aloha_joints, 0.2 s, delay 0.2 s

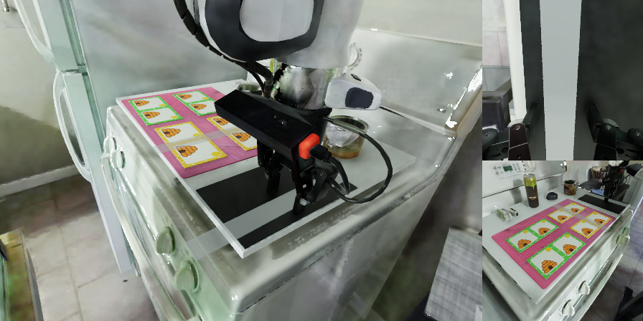R joints 1 3 -18 -126 1 130 -18, 515 -159 65, 0 0 -100, 1 100 0, 57. Camera 242 -375 348, 53 66 -54, 79 -61 4
[0.019, 0.050, -0.321, -2.197, 0.019, 2.265, -0.312, 0.64]

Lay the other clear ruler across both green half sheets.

[0.022, 0.069, -0.325, -2.184, 0.026, 2.264, -0.315, 0.00]
